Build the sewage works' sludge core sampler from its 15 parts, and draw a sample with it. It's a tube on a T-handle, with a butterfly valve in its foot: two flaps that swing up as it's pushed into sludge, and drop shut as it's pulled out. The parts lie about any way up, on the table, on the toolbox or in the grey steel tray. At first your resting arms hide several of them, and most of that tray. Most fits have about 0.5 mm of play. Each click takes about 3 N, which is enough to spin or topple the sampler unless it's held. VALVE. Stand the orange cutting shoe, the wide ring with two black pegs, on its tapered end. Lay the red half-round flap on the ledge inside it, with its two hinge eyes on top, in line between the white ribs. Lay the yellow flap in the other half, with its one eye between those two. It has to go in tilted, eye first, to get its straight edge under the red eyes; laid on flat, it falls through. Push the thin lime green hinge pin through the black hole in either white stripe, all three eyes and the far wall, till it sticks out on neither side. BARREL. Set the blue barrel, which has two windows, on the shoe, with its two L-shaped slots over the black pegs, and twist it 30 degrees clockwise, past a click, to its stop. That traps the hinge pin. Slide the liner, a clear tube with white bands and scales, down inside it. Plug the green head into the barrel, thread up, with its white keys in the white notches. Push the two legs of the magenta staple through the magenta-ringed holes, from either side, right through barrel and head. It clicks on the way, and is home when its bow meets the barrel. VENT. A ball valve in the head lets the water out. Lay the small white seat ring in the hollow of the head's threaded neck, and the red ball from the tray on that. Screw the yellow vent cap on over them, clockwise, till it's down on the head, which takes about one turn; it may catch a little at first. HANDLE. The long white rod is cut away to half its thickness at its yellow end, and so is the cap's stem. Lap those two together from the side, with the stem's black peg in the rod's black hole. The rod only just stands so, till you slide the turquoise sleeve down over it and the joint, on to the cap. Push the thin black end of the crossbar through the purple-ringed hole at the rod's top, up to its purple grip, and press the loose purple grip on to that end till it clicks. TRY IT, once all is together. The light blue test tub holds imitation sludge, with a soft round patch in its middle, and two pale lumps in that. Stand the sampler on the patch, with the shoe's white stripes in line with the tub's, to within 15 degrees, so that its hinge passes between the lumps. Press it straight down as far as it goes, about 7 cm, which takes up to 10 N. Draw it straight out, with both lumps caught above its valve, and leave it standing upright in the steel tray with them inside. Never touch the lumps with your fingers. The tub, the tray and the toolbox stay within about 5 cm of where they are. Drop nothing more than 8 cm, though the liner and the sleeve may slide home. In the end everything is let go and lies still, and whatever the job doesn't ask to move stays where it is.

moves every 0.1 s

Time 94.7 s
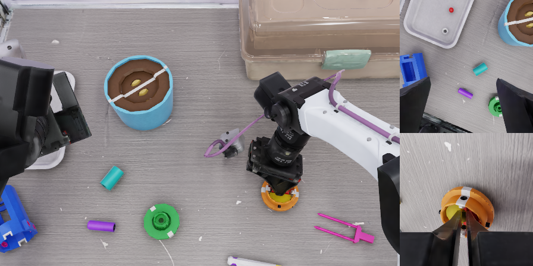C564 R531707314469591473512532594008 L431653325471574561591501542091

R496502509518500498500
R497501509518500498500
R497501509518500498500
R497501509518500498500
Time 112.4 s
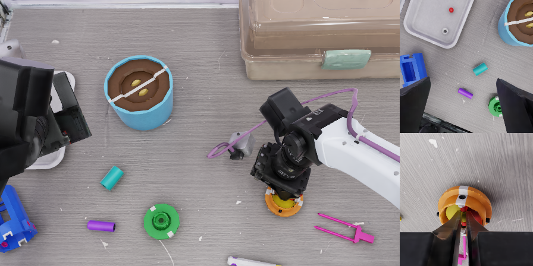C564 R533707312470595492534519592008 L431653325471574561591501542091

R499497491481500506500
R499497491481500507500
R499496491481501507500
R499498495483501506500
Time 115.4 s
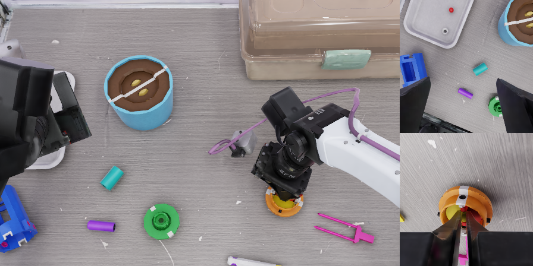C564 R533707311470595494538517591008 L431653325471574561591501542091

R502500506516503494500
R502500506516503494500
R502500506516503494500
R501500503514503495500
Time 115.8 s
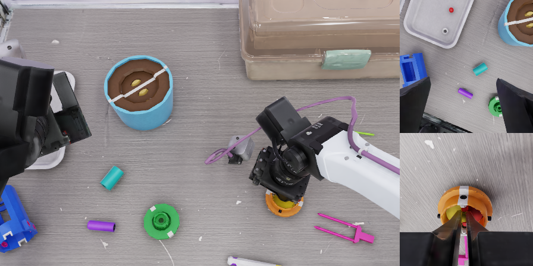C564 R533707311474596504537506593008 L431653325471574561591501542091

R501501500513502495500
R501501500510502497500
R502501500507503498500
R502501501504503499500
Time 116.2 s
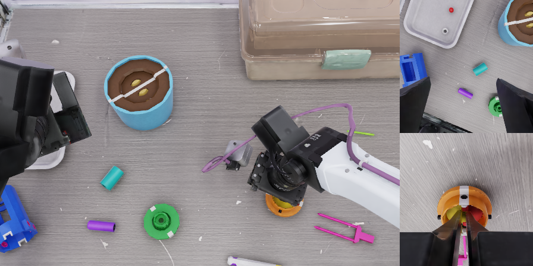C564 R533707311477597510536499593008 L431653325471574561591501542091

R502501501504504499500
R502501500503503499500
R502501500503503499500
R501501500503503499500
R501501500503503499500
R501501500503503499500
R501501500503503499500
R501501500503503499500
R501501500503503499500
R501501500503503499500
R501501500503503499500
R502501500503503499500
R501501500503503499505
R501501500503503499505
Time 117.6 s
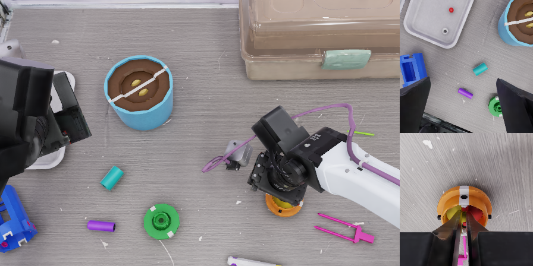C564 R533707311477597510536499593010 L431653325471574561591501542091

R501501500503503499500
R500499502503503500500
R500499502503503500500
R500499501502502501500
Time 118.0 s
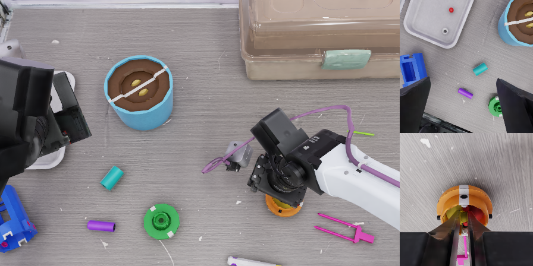C564 R533708311478597512538497593011 L431653325471574561591501542091

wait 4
R502495498501501499500
R505491495500500498500
R505481494499498499500
R505472492499496499500
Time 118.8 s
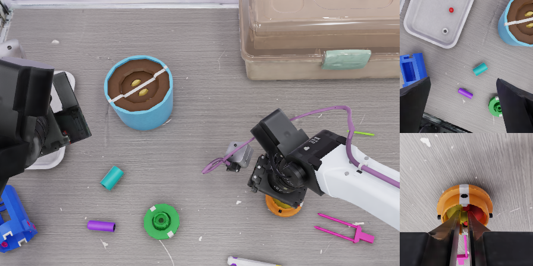C564 R534708310480597510537498593012 L431653325471574561591501542091

R511467500497492502516
R515463511497487507516
R526464530497486515514
R537469541496485520500
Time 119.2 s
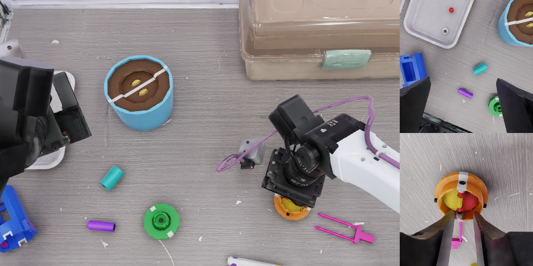C564 R543703312477597501531506595028 L431653325471574561591501542091

R544474547498485524500
R543479547500484526500
R542484545504484529500
R540483544508485531500
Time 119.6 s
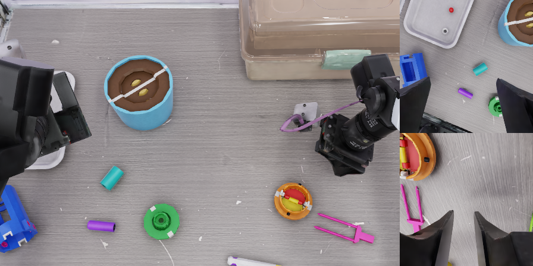C564 R563701326459591497525515596029 L431653325471574561591501542091

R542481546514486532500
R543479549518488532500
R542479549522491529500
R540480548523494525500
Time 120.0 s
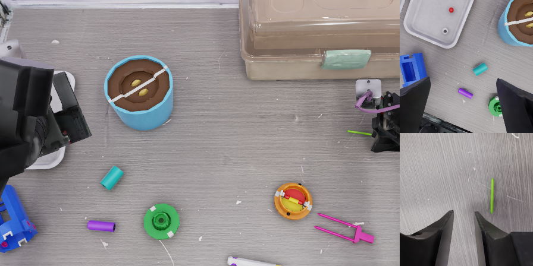C564 R583702339439579505519508598029 L431653325471574561591501542091

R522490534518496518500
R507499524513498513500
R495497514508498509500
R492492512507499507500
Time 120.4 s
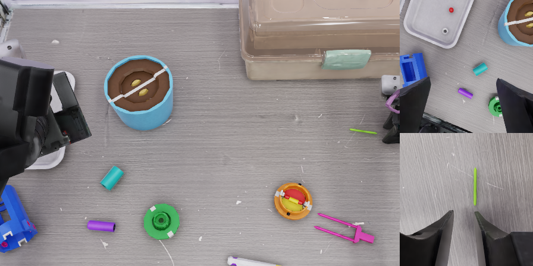C564 R588705344432573510517503599029 L431653325471574561591501542091

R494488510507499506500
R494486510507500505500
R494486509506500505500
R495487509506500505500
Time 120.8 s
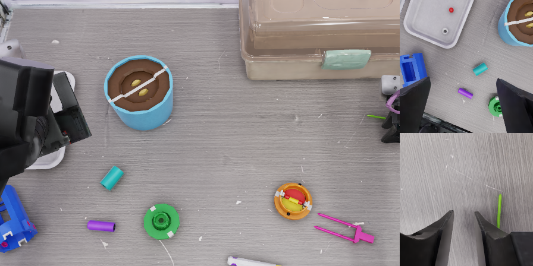C564 R588705345431571511517502599029 L431653325471574561591501542091

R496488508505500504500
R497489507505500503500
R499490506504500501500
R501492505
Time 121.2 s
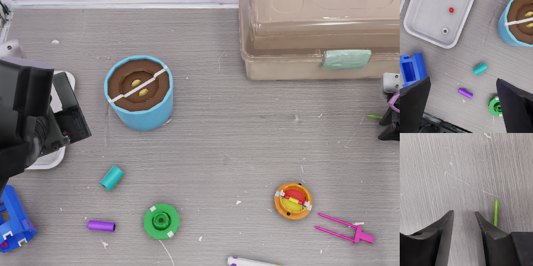C564 R586704346428568512516500599029 L431653325471574561591501542091

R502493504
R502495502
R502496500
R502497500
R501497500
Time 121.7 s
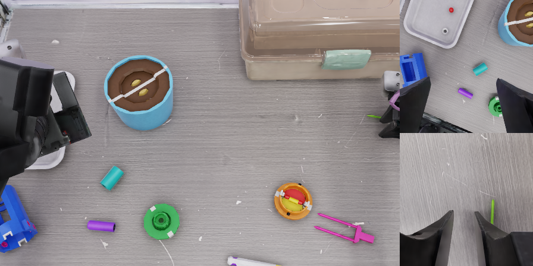C564 R586703347428568513516498599029 L431653325471574561591501542091

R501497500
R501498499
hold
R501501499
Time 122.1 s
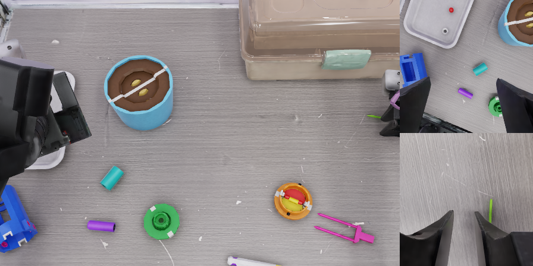C564 R587702347428568514516497599029 L431653325471574561591501542091

R501503499
R501503499
R501503499
R501502499
R513503500493502488500
R526503502488503477500
R535498515488504467491
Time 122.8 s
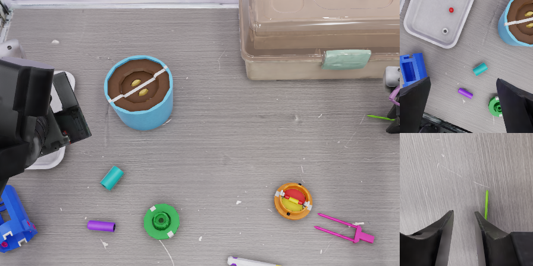C564 R591699349437576515517496598029 L431653325471574561591501542091

R536497524489505462491
R521513520490504470490
R509529512490503480500
R504533500490503489500
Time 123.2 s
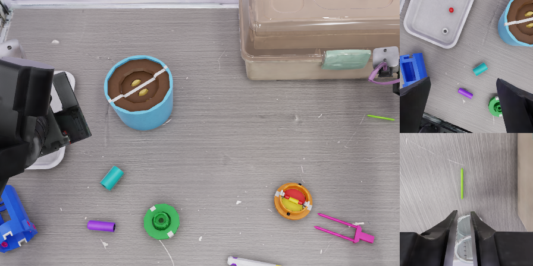C564 R596696357458590513518494598019 L431653325471574561591501542091

R504527499493502493500
R504519500495502495500
R502516500496501496500
R501515499496501497500
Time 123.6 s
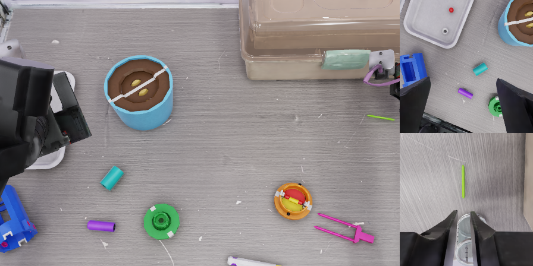C564 R597698357461591511519496598019 L431653325471574561591501542091

R500515499496501497500
R499514499496501498500
R499512499497500499500
R499507499
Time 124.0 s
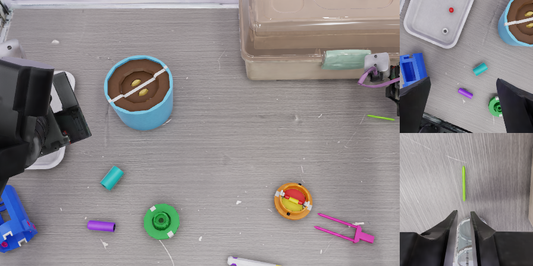C564 R597702357463593509520499598019 L431653325471574561591501542091

hold
hold
hold
R499506502501500500500
R499512505502500500500
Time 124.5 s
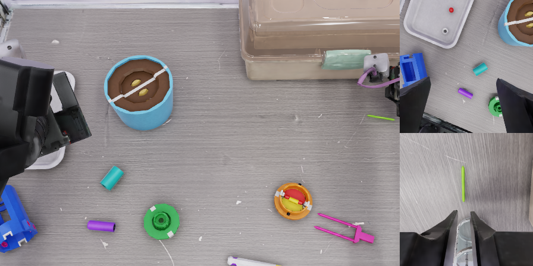C564 R597703357463593509520498598019 L431653325471574561591501542091

R498518504
R497521503
R496520502
R496518501500500501500
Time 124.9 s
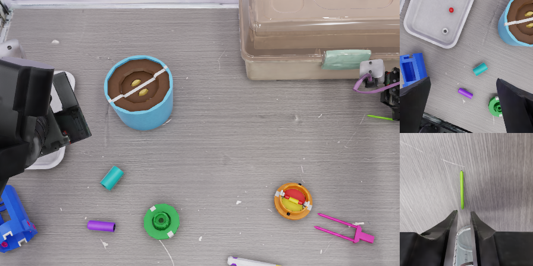C564 R597708357464593510520498598019 L431653325471574561591501542091

R496515501
R497513501
R497510500499500501500
R496508499
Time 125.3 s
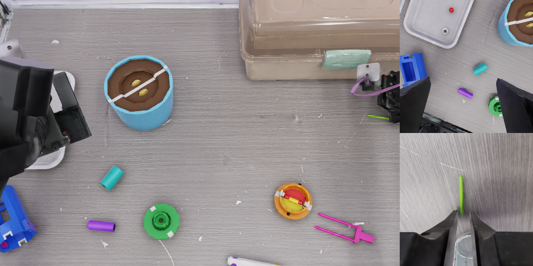C564 R597711357464593510520498598019 L431653325471574561591501542091

R496507499
R497506499
R497505498
R497505497
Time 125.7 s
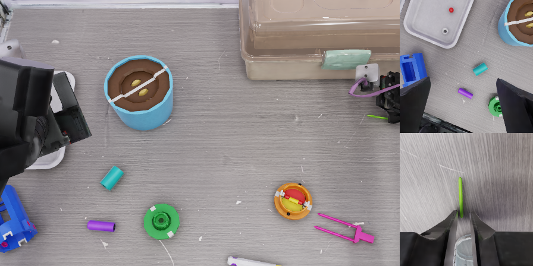C564 R596712357463593510520498598019 L431653325471574561591501542091

R497504497
R498503498
R498503499
R498502499
R498502499
R498502499
R498502499
R498502499
R498502499
R498502499
R498502499
R498502499
R498502499
R498501499
R498501499
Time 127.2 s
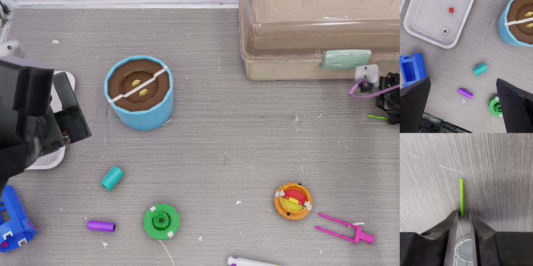C564 R596712357463593509520498598019 L431653325471574561591501542091

R498501499499500501481
R498501499499500500481
R499501501500500500489
hold
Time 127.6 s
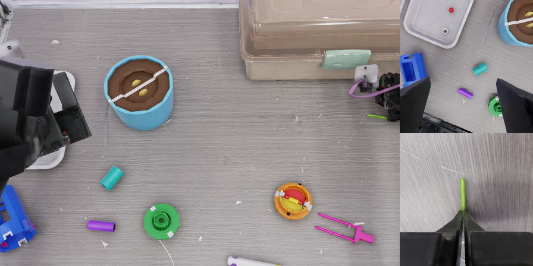C564 R596712357463593509520498598003 L431653325471574561591501542091

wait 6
R498491500501501501497 L521506503500514495500
R497481499502503501497 L542511506500528489500
R486480491504506501497 L560519506501540486500
R474480483505508502497 L571522505503548484500
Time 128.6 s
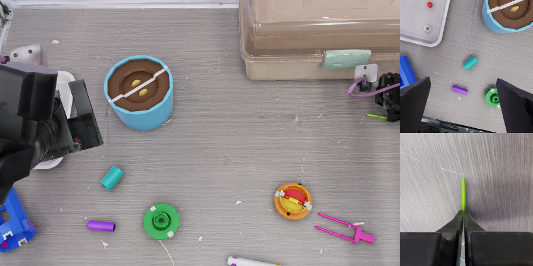C564 R594712356463592510523498597003 L440658325489577563597495523091

R463481472504508502497 L575522505506551484500
R460481470504507503497 L575519505509551483500
R466484475505507502497 L575517505512551483500
R473488478506506502497 L575515504514551483500
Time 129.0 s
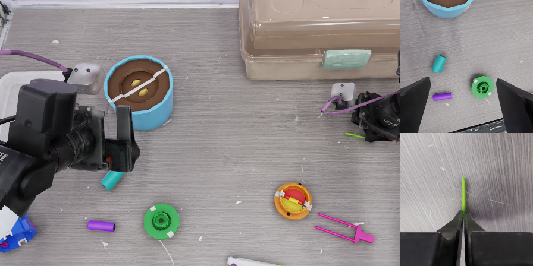C564 R581712344462592510526501596003 L458669324527576560596481480091

R485493486505504501497 L574513503517551483500
R493498492503502501497 L574512503519551482500
R500497498502502501497 L572514502520551482500
R501497498 L571514499521551481500
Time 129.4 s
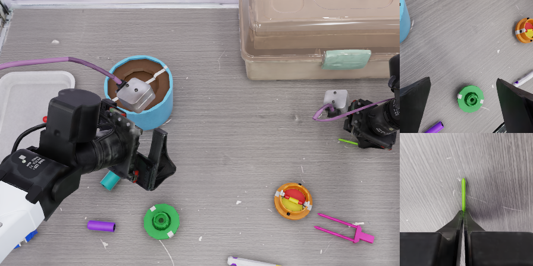C564 R578712341462592512528499596003 L476677324561564547575472440091

R501497497 L569512497523550480500
R501497497 L568511494524550479500
R501497497 L565511492525549478500
R501497497 L563512490525549476500
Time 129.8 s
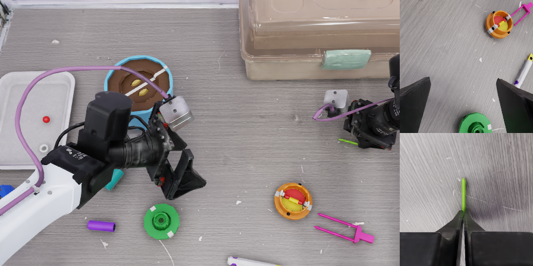C564 R578712341462592512528499596003 L494687323585548523540472412091

R501497497 L559513487524548475500
R501497497 L557513484523548474500
R501497497 L555510485523546473500
R501497497 L556504489523545471500
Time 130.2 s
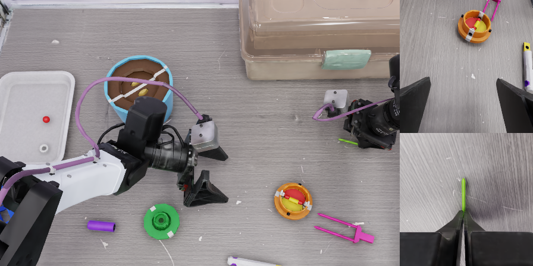C564 R578712341462592512528499596003 L509699319595530492498479402091

R501497497 L557502493522540471500
R501497497 L556506493519536474500
R501497497 L548509485511526482500
R501497497 L541509479505517489500
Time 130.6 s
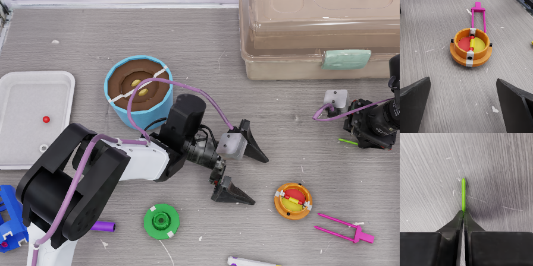C564 R578712341462592512528499596003 L526706318594516468469495405091

R501497497 L524501481502510493500
R501497497 L514493488501507495500
R501497497 L506490496501504496500
R501497497 L503492498500504497500
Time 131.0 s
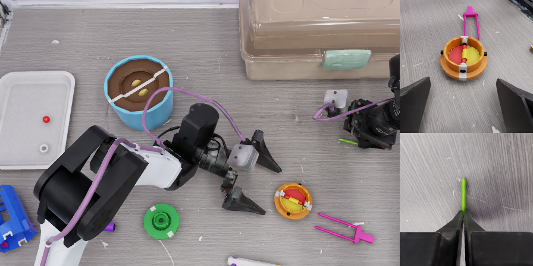C564 R578712341462592512528499596003 L530707315592513464464497407091

R501497497 L502493498500504497500
R501497497 L501493498499504498500
R501497497 L501495497499504498500
R501497497 L500498496499503499500
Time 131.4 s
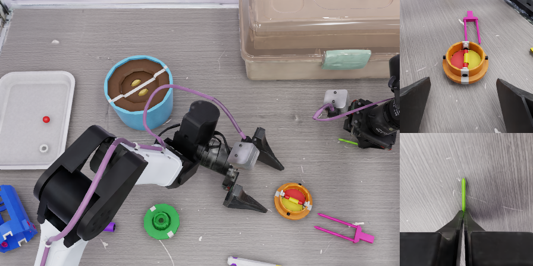C564 R578712341462592512528499596003 L531705315592512462462499407091

R501497497 L499500496
R501497497 L499501498
R501497497 L499502499
R501497497 L499502499
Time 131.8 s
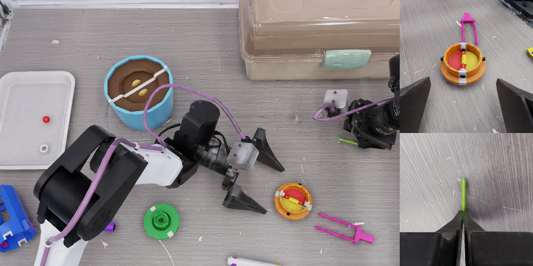C564 R578712341462592512528499596003 L531704314591511461461499408091

R501497497 L499502499
R501497497 L499502500
R501497497 L499502500
R501497497 L500502500
R501497497 L500502499
R501497497 L500502499
R501497497 L499502500
R501497497501500501514 L509505499500498500500
R501497497501500501512 L518507498
R501497497501500501511 L525510496
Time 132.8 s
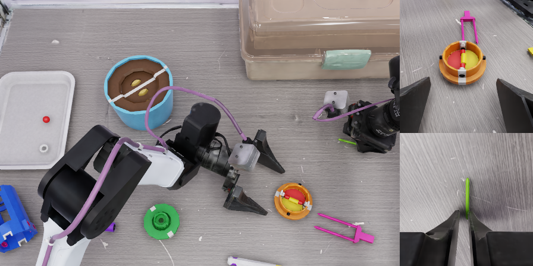C564 R577712340462592511529501596014 L532707313591511461461496408091

R502497502 L531509493
R502497502 L530502494502498498500
R502497502 L526498496503498497500
R499493504506499508500 L518495501503498498500
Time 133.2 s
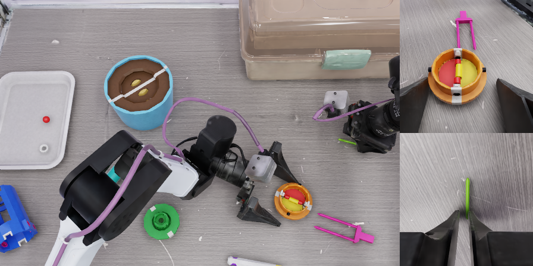C564 R577712340462592511529501596014 L539710309591511459459495409091

R495490505508497516500 L511495504502497498500
R495489505510497522500 L508495505502497499500
R496488506511497524500 L506495505502497499500
R497488506511497524500 L506495505502498498500
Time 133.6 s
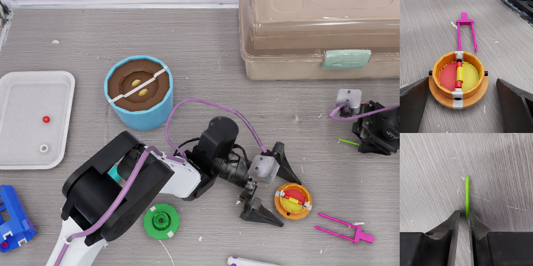C564 R577712340447584515530502595014 L540710309591511460460495408091

R497488505511497522500 L506495504502498498500
R502490505510498519500 L506495504502498498500
R507493504509500515500 L505496503
R507493505507500510500 L503497501
